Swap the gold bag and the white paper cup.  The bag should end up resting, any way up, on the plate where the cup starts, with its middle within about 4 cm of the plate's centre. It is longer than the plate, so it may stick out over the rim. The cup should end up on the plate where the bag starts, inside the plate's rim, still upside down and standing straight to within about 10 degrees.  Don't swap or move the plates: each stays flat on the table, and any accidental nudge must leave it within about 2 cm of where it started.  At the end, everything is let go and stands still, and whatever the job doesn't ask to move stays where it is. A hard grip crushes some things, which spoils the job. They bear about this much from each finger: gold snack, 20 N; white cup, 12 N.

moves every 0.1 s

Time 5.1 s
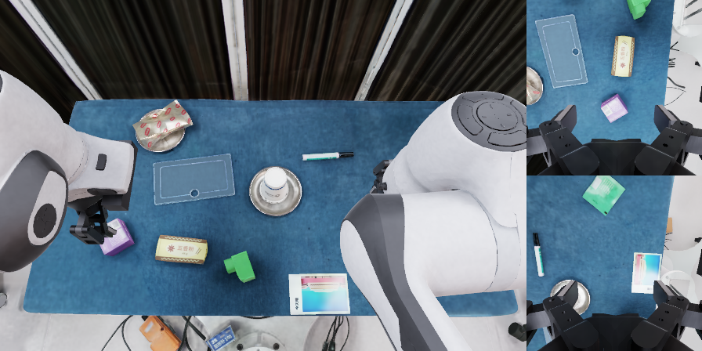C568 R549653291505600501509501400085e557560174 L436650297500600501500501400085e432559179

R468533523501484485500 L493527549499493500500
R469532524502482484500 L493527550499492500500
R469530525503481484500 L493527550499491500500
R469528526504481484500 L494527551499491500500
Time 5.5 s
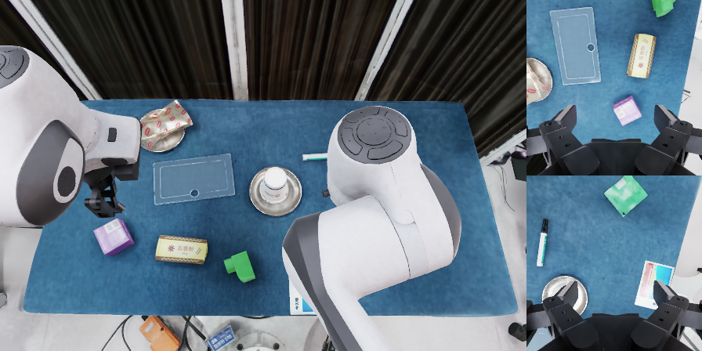C568 R540662297520598506528500404085e555557185 L434657309500600501506501400085e432555195

R469527526505481484500 L494527551499491500500
R469526526506480484500 L494527551499491500500
R469526525507480485500 L494527551499490500500
R469526525507480486500 L494527551499490500500
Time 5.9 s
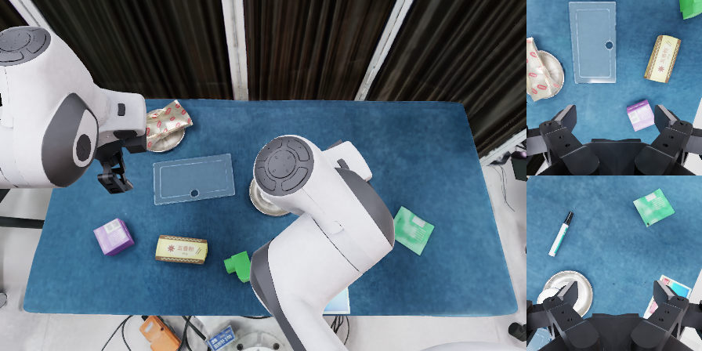C568 R531669303534592519548500412085e551555195 L433664321500600500515500401085e433554211

R470527526508481487500 L494527551499490500500
R470527527509481487500 L495527551500490500500
R469529528509481488500 L495527551500490500500
R466530528509481490500 L495528551500490500500
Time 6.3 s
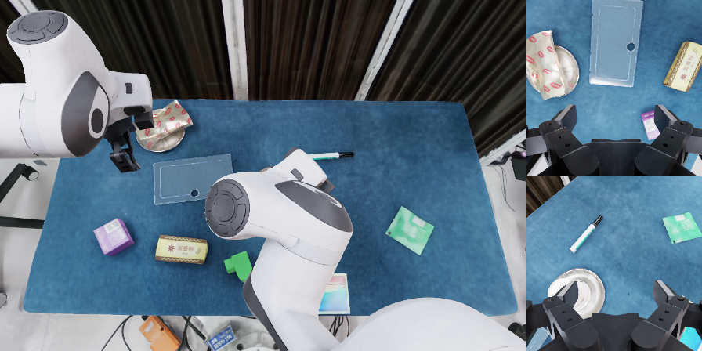C568 R522675310542583536566499425085e547555206 L432670334501600500524500403085e432556226

R464531528509482491500 L494528551500490500500
R463532528509483493500 L494528551500491501500
R463532528509485494500 L493528551500491501500
R465531528508487495500 L493528552500491501500
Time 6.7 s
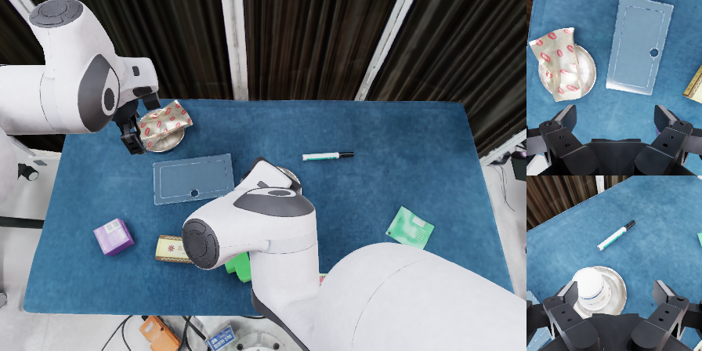C568 R512683317540575553579500439085e546556221 L431677346501600499532499405085e432561239

R466530527507490495500 L493528552500492501500
R475522521504494496500 L494522539500494501500
R484515513502497498500 L494521536500495501500
R492508508 L495518533500495501500
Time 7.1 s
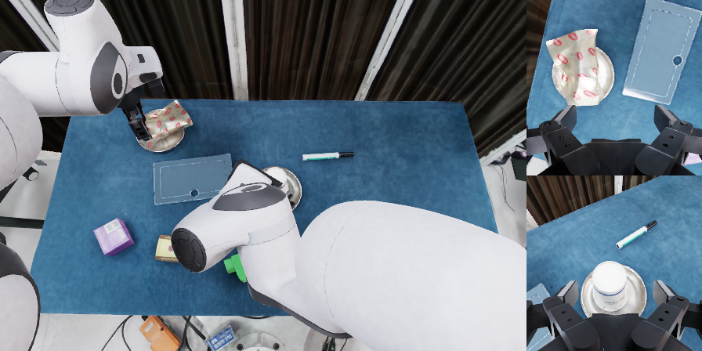C568 R505689321538572558584499445085e544560233 L430683357501600499537499407085e432566250

R497502505 L495516531501495501500
R499500504 L495513525500496501500
R500500503 L496512521
L496511519
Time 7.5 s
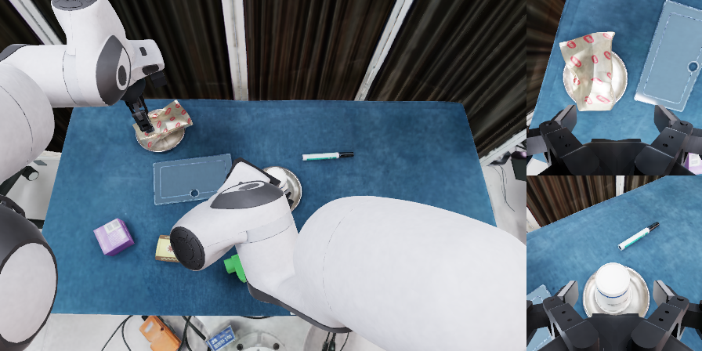C568 R505689323538571559584500445085e544560234 L429686363500600500539500408085e431570256

L496510517
L497510515499498500500
L497509513
L497509511499497500500
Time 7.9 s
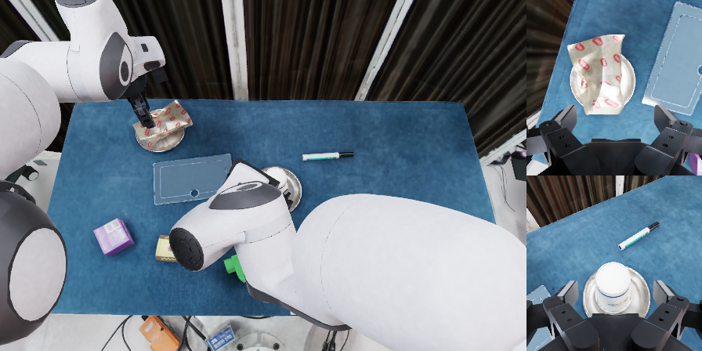C568 R504689323539571559584500445085e544561235 L429687367500600501540501408085e431572259

L497508511499497500500
L497508509
L498506507
L498505504
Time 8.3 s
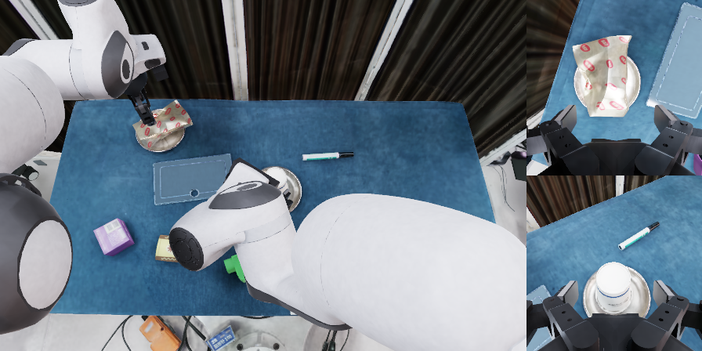C568 R504689323539571559584500445085e544561235 L428689369500600501541501409085e431574261

L498504503
L498503501
L498503501
L499503501
